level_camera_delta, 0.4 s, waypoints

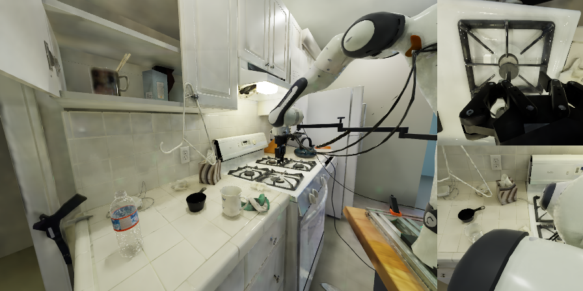R 381 248 865, 2 100 -1, -64 1 -77, 52. Camera 376, 0 15 99, 100 3 0

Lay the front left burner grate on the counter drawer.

R521527534500500502499
